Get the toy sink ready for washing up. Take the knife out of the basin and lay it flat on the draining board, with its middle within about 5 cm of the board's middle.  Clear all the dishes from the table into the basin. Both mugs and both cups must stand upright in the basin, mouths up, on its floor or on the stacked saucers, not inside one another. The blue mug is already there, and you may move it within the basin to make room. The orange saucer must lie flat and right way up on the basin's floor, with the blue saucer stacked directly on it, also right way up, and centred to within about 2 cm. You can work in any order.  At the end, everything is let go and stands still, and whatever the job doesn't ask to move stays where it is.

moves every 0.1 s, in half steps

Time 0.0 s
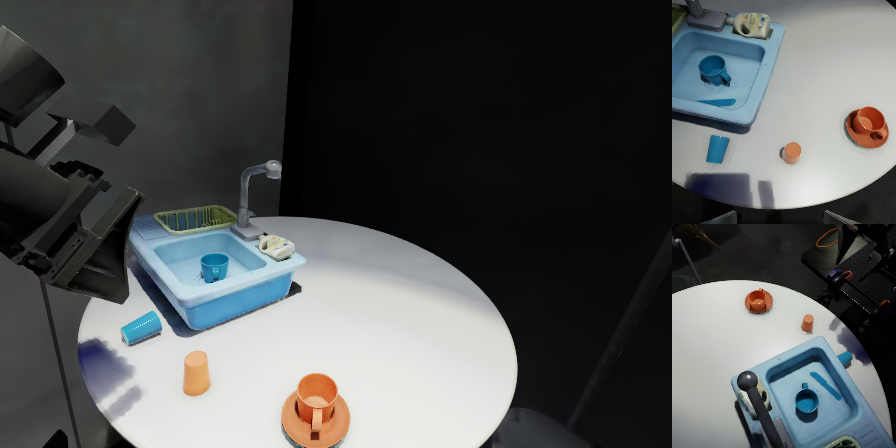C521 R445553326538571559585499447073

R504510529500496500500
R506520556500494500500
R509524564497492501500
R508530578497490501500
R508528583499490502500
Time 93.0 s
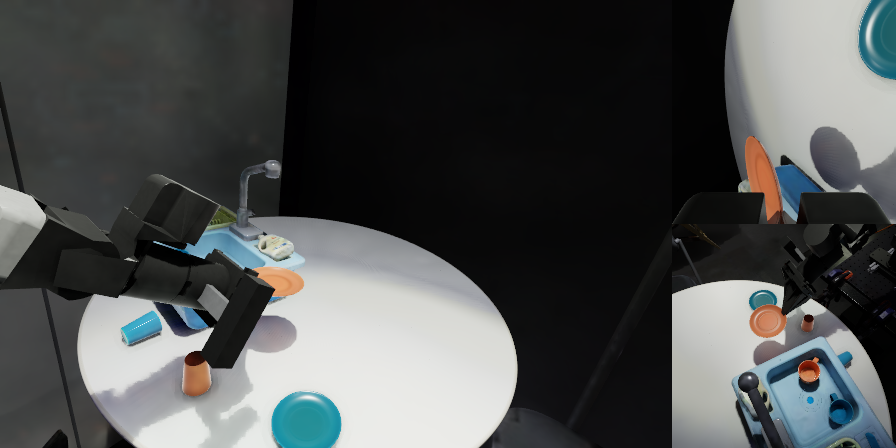C521 R476569359558555560463584460000

R446484556490498513500
R446494556488498515500
R446510556485498516500
R442526555480498518500
R438538555477496519500
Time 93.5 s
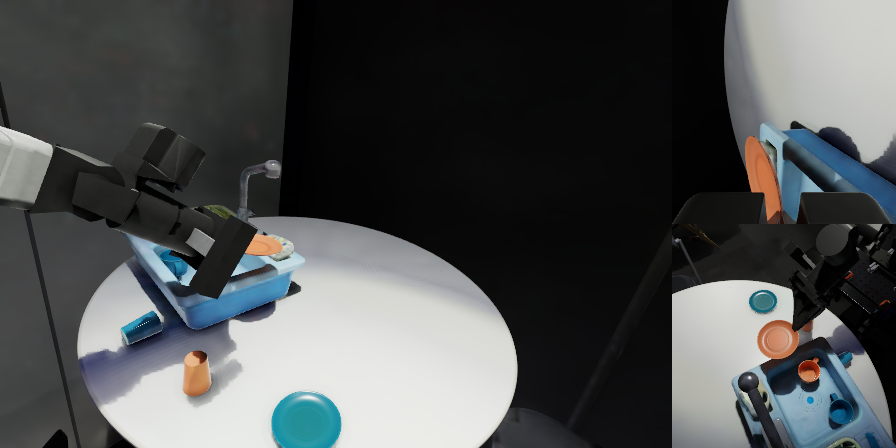C521 R464561373552559562462581455000

R438540555477496519500
R438540553480496518500
R439548551477498519500
R437556551477498519500
R438560549475498520500
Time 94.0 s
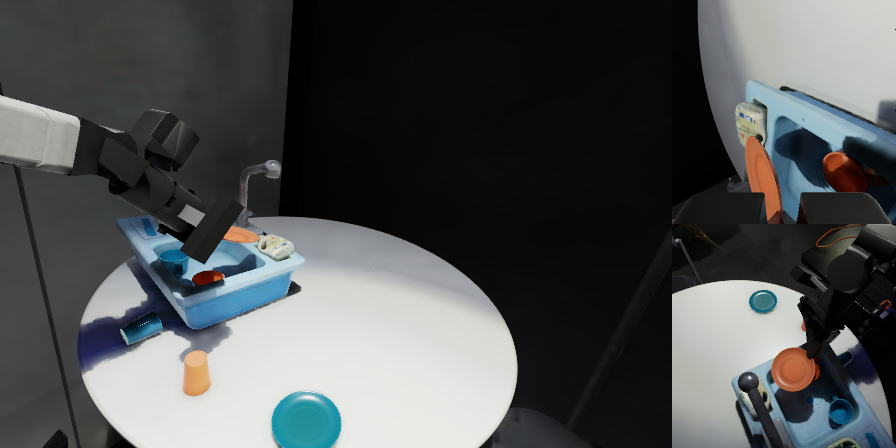C521 R453562385544567559459574447000

R438572544475496520500
R442574539475496520500
R450574530476498518500
R461572523479500515500
R471566519482500514500
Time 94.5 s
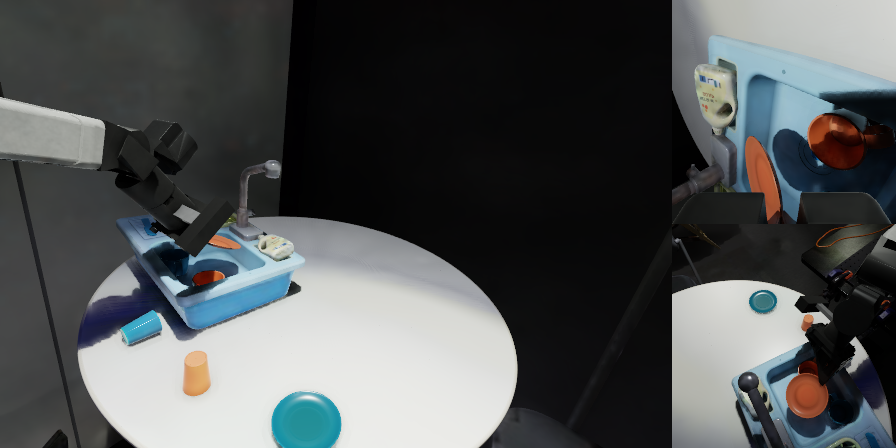C521 R442570394536577553455564437000

R479558515485500511500
R487552516487500510500
R490548513490500509500
R490544513491500507500
R490544513493500506500
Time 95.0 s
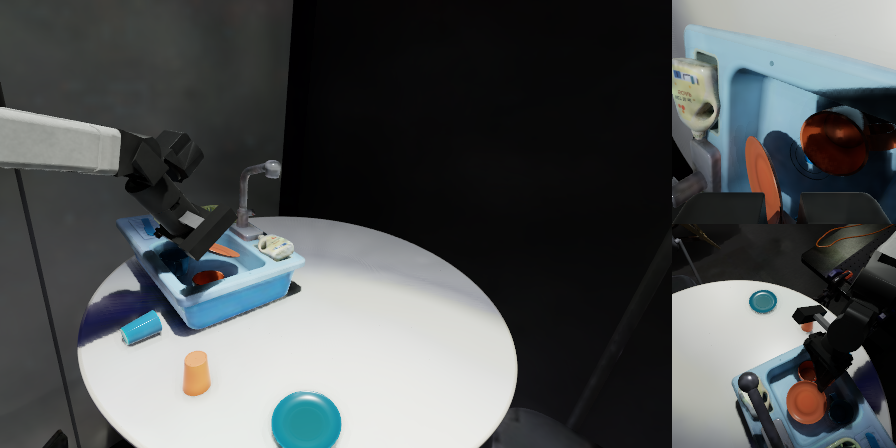C521 R442576397533581548454559434000

R491538512493500506500
R491538512493500506500
R492538514493500506500
R491536512495500507500
R488534508495500507500
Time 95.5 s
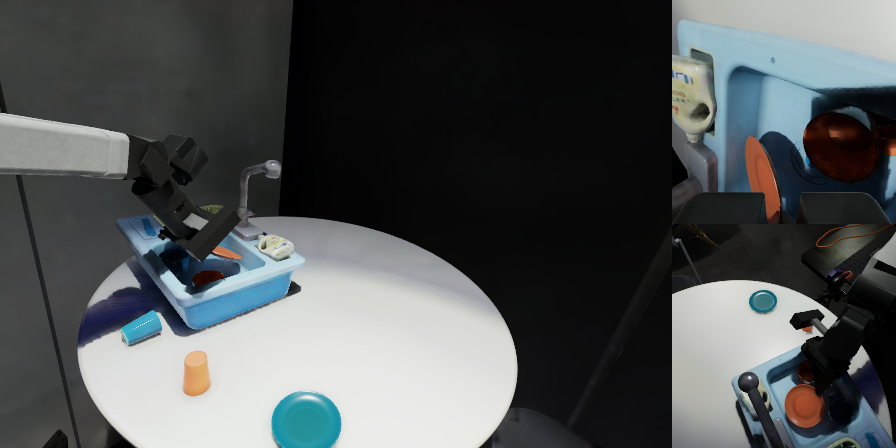C521 R442578398533582547453557433000

R488534504495500507500
R490530505496500505500
R490528505
R489528506
R490526505
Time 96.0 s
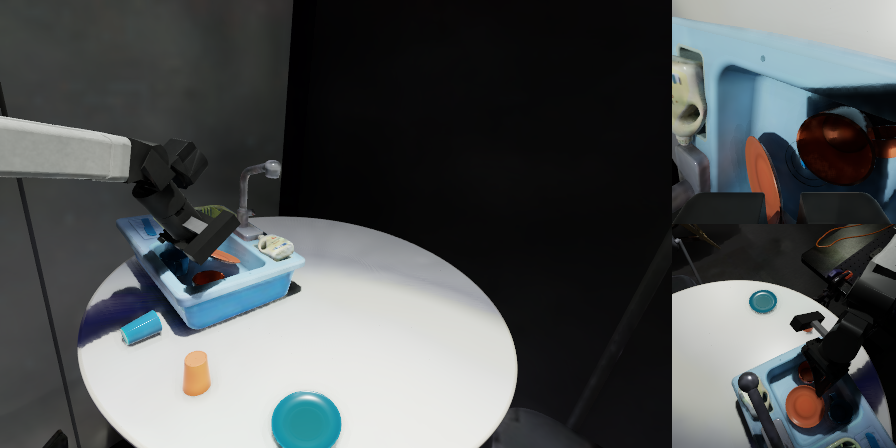C521 R441580398532583546452556432000

R492518503
R497504501
hold
R502496501
R502496501
R502496501
R502496501
R502496501
R502496501
R502496501
R502496501
R502496501
R502496501
R502496501
R502496501
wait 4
R502500501
R501502503
R502506505498500499500
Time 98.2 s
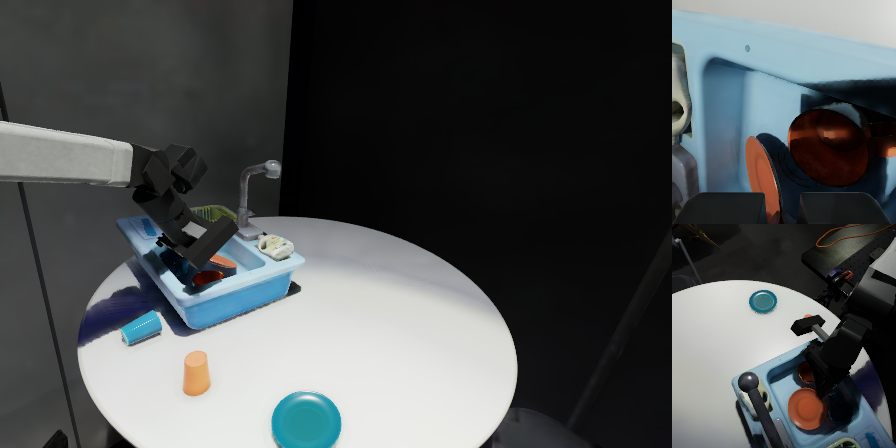C521 R440582399531584545452554431000

R504512506
R502516505
R500530500493500502500
R501534498492500503500
R501532496493500502500
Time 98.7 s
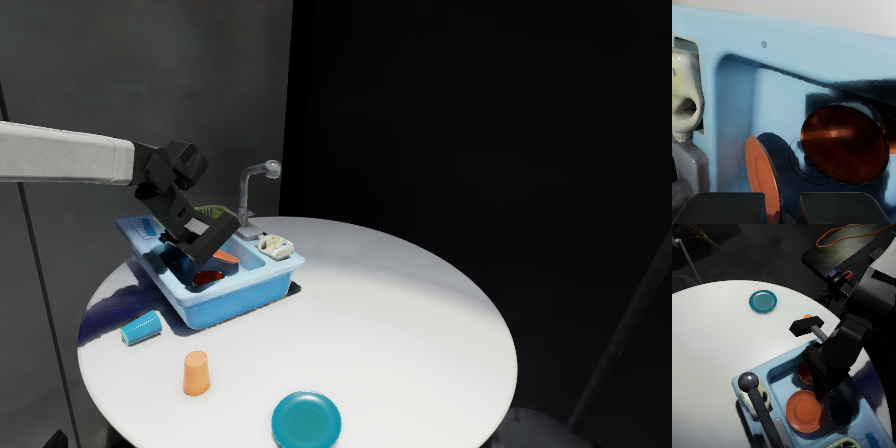C521 R441581401531583547452556433001

R498528493493500502500
R497526492493500502500
R498526493493500502522
R498526493493500502522
R498526493493500502518
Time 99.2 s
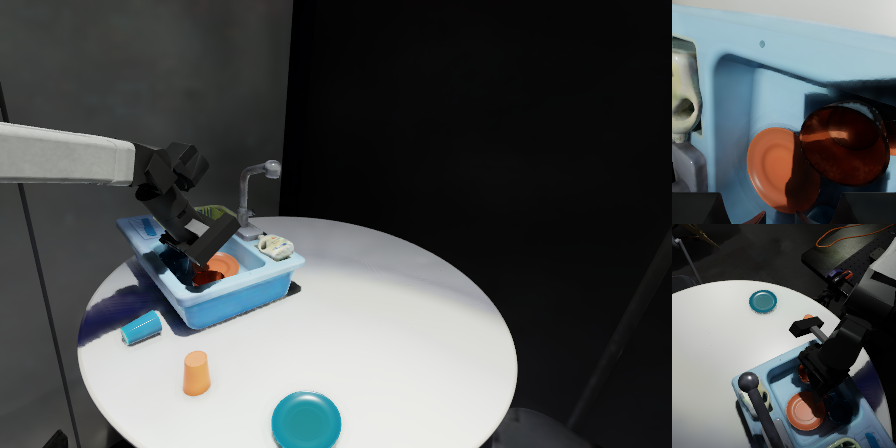C521 R441581401531583547452556433024

R498524493493500502500
R498520493493500502500
R498512493
R500504496
hold
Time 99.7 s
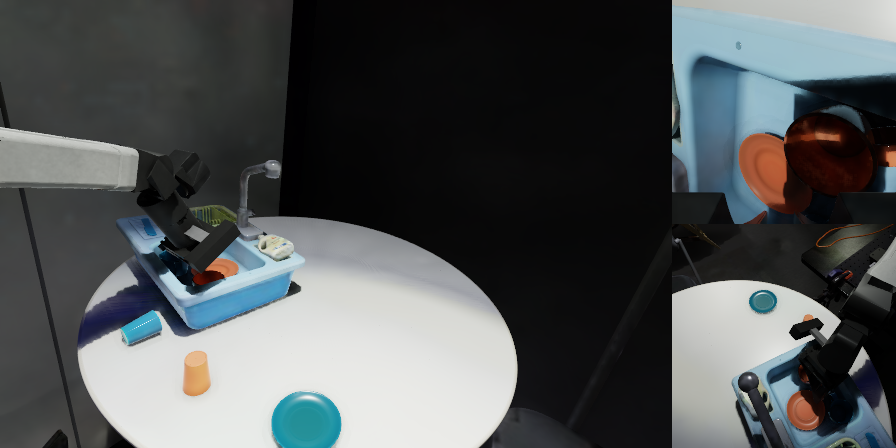C521 R440585400530585543451553430022

R500490500
R499484497
R496468494504500500500
R493454491505500498500
R492428488510500497500
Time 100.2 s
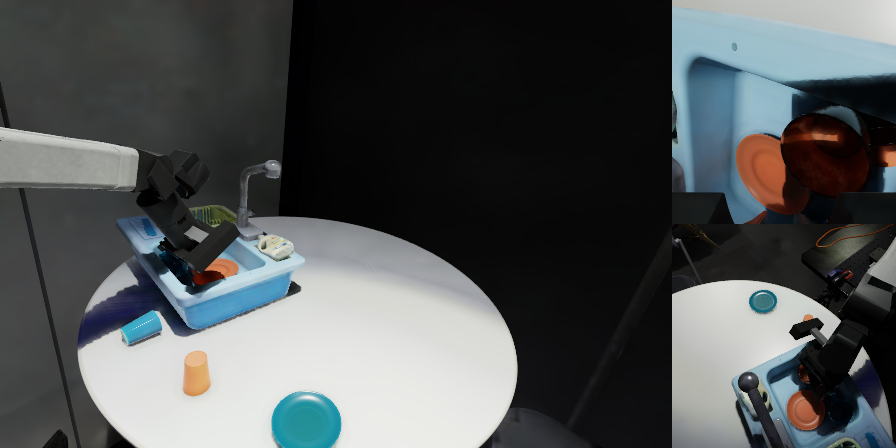C521 R440585399530586542451552430022

R491402486515500495500
R491378484520500493500
R494362483524500492500
R512370464523502492500
R529388443521504491500
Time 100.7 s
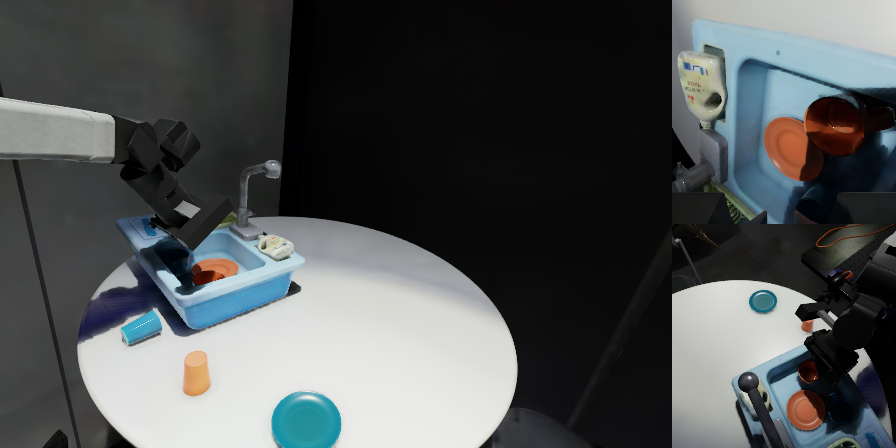C521 R440570395532581549452558434022

R542416431519504490500
R559430426520506488500
R555438442521506489500
R551444447522504487500
R548448450525504486500
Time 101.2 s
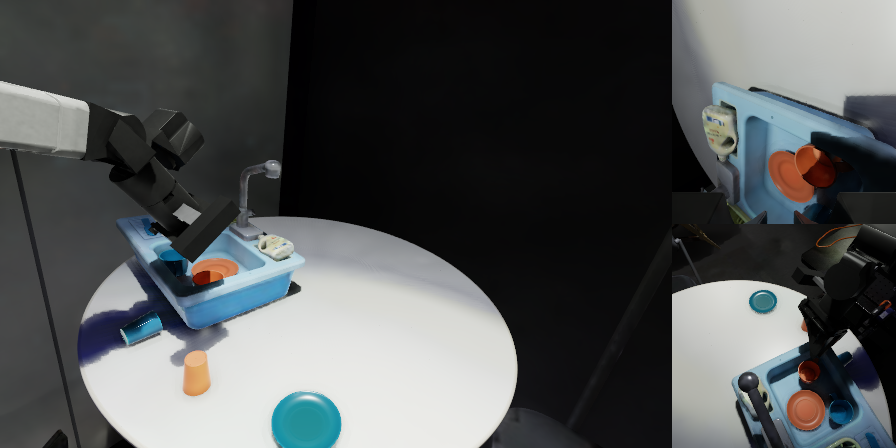C521 R450566380538578549450562439022

R542452452525504486500
R548458450526506484500
R552462450526506482500
R546466454526506484500
R548472454524506484500
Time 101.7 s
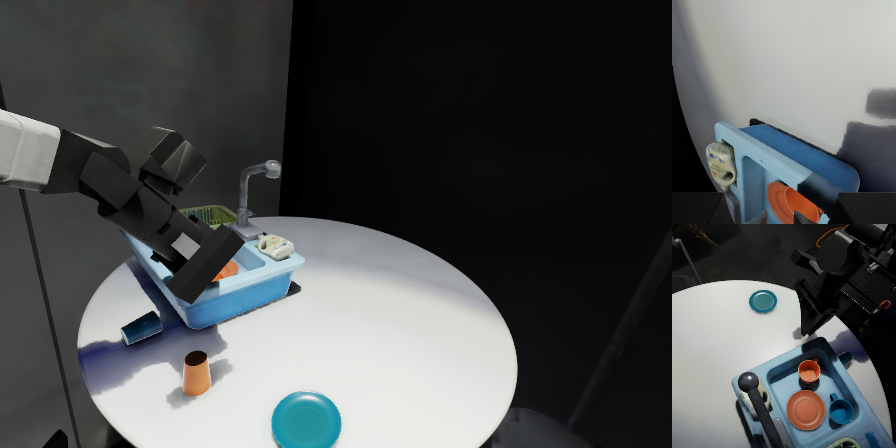C521 R459568368545574550449567445022

R548476454524506482500
R543478457524506482500
R542484454524506482500
R544484455524506482500
R539482460523506481500
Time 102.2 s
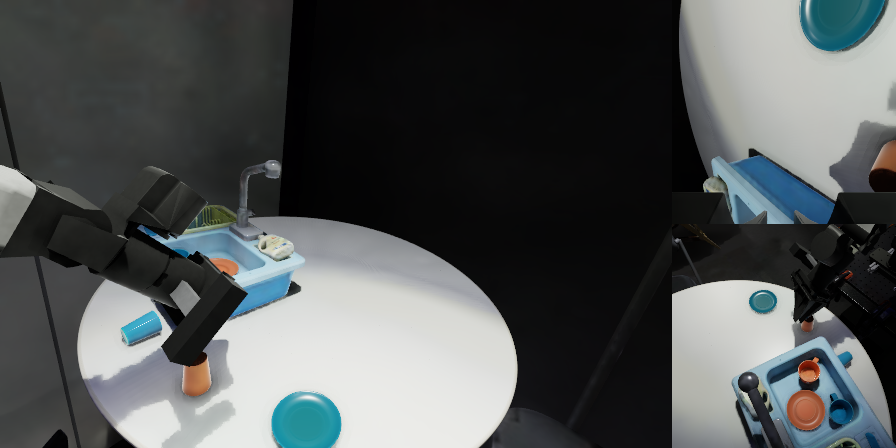C521 R468576355552569550449572453022

R542484459523506481500
R541486456521506478500
R538486459521506480500
R537490454519506479500
R537490454519506479500
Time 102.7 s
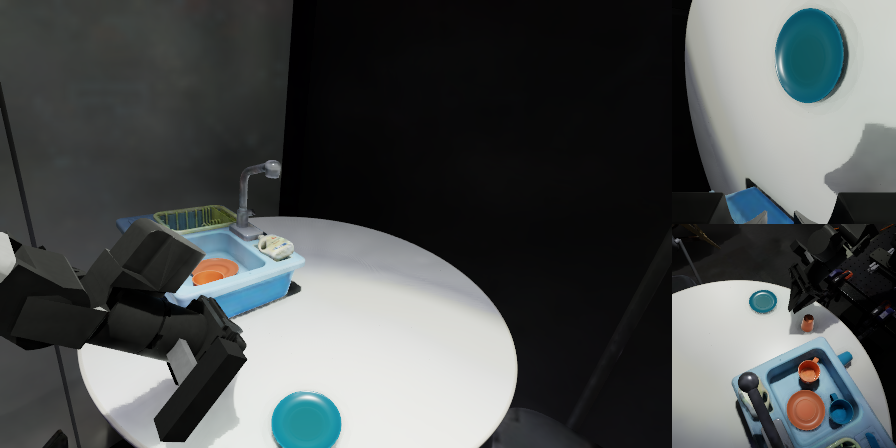C521 R475584344559565548449576460022

R534490457519504479500
R535492454519504479500
R535494454517504479500
R532496457516504481500
R529502453514504482500
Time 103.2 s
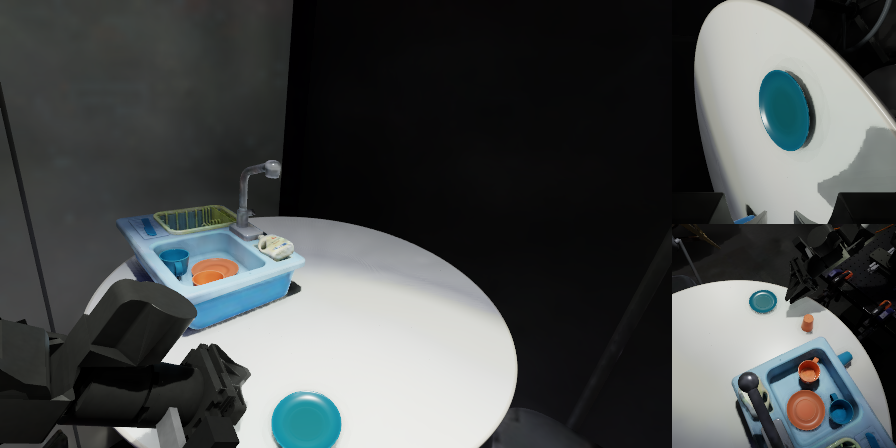C521 R481590332565560546450580466022

R528512451511504483500
R523516453508502484500
R521520457508502486500
R520512465508500486500
R518502475508498486500
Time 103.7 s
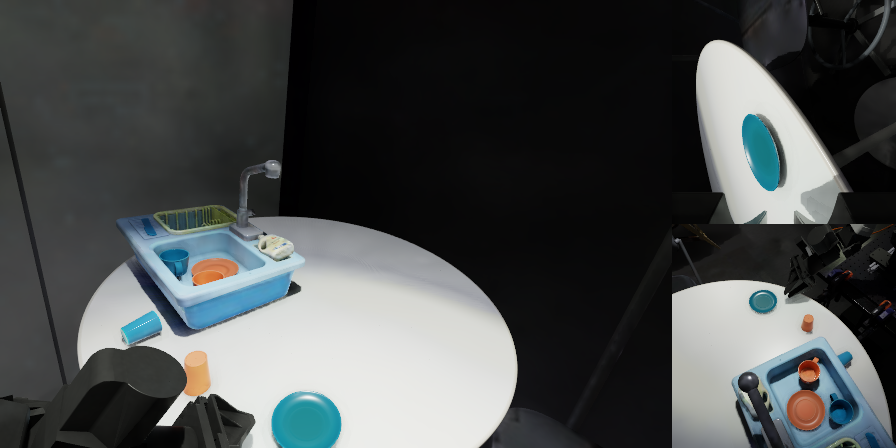C521 R486598321570556544451583471022

R517500489507496488500
R516500502507496488500
R514504508506496490500
R510498506506496491500
R512490507506496491500
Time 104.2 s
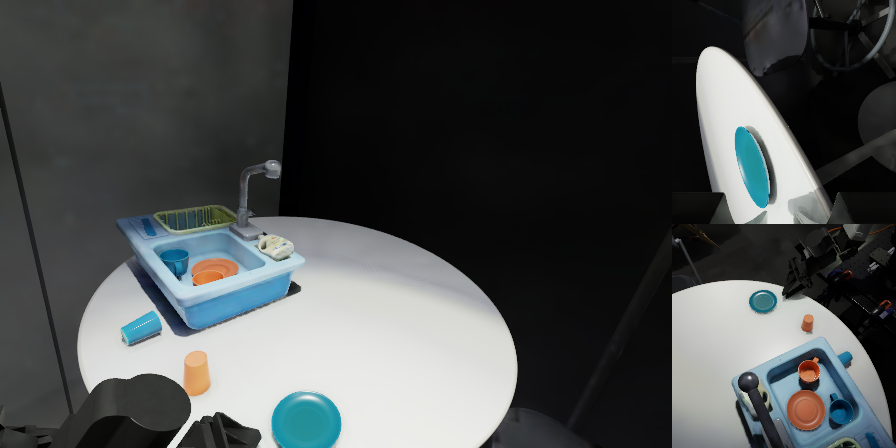C521 R488602320571555544453584472022

R510494506503496493500
R512498507503498493500
R512502507502498494500
R509506506
R506510502
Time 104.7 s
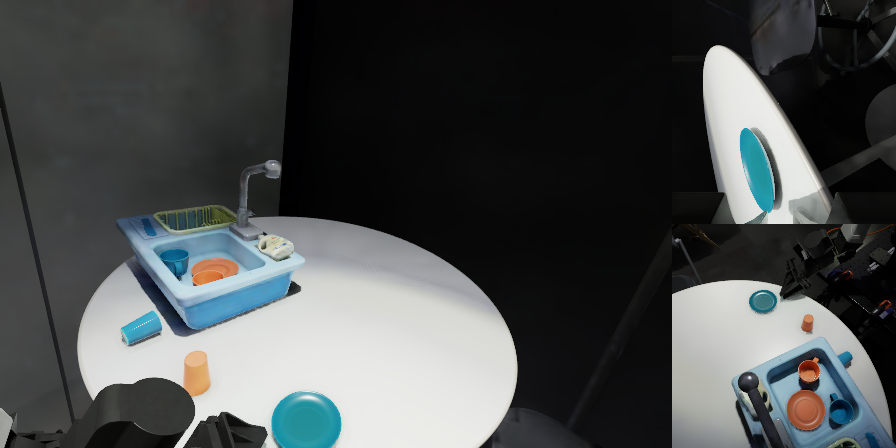C521 R490602321572551546456586474021

R502510501
R500510500
R499510497
R497510497
R497510497
R497510497
R497510497
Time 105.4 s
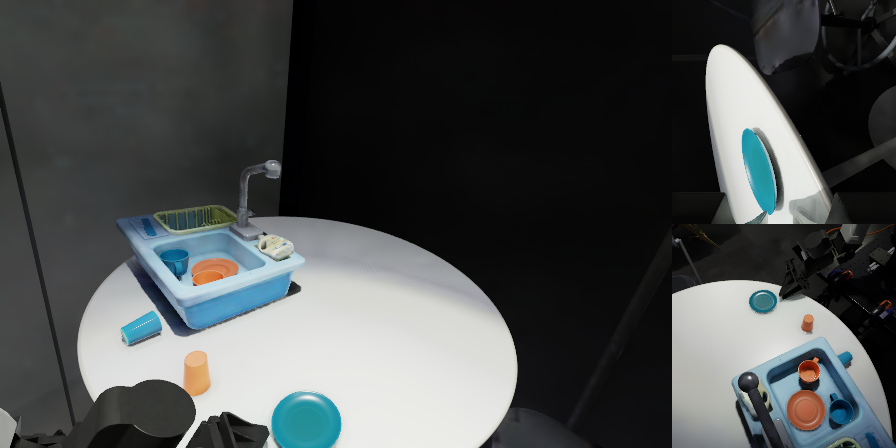C521 R491602321573550547457587474021

R497510497
R496510499
R496510499
R500506500
R504502501
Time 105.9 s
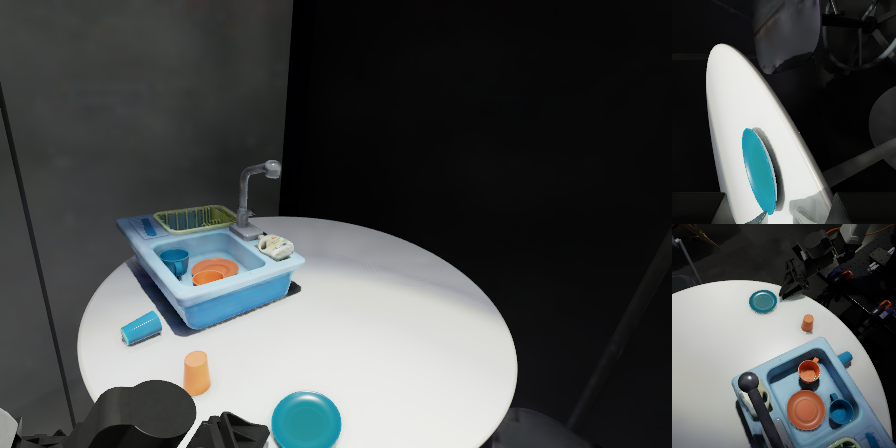C521 R491602322573550547458587474021

R510502506
R516500508
R519500512
R519498512
R514500508
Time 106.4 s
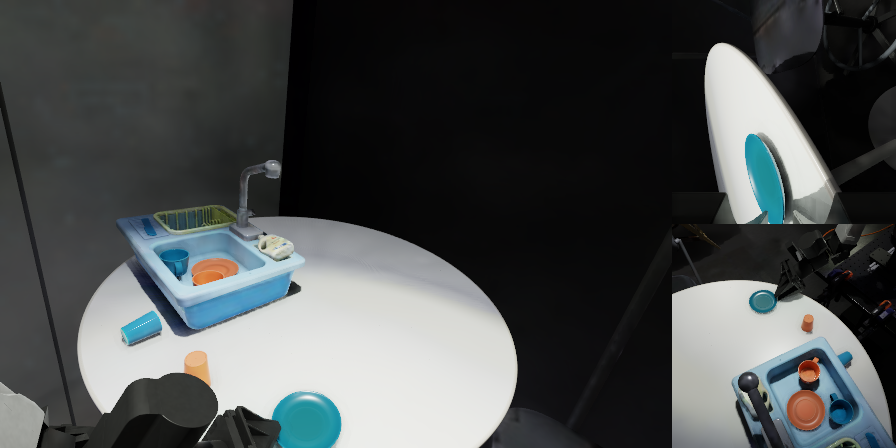C521 R494602324572551547457586473021

R512500507
R512498507
R514498508
R514498508
R512498507
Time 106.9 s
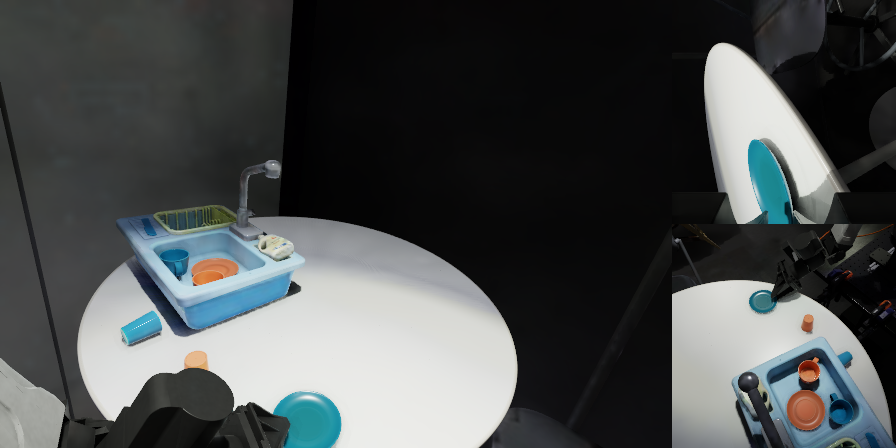C521 R497602325572551547457586473020

R507498505
R503498503
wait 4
R503498499
R503498497
R503498497500502500479
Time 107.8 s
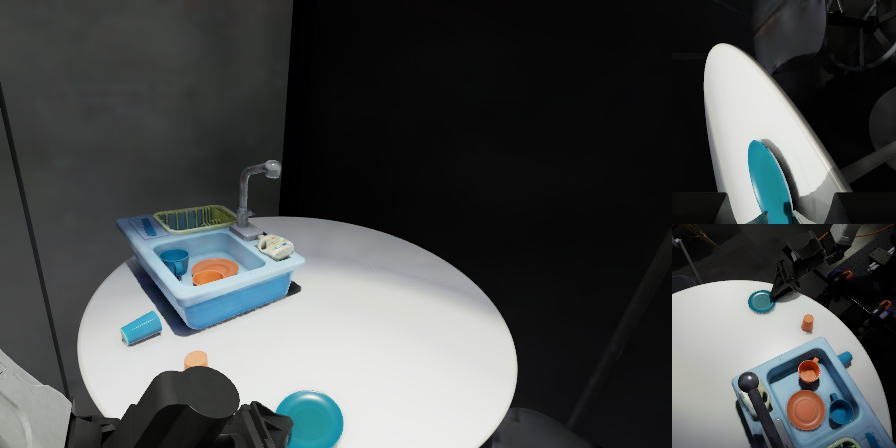C521 R498602325572552546456586472015

R503498499500502500479
R503486503503500497491
R503476503505498493500
R507458505506500490500
R508440507510498487500
R510420508511498483499
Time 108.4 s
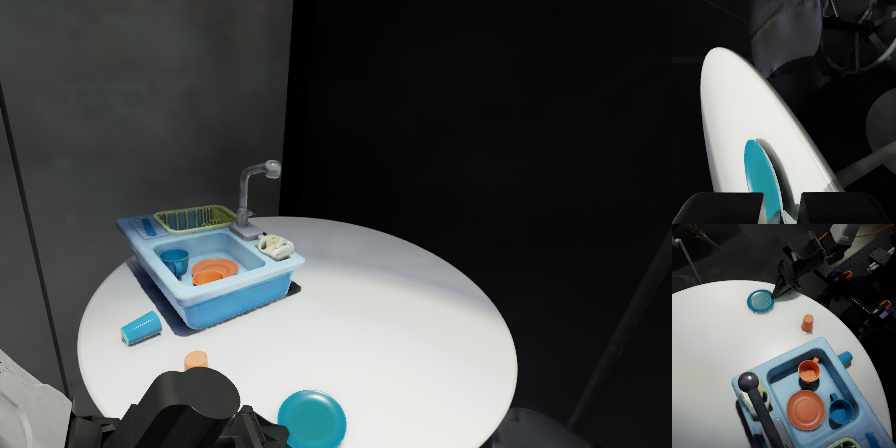C521 R498602325572553545455585472001

R512404509514498480499
R512402513515498478499
R510414513514498480499
R507434509510498485499
R505444509510498487499
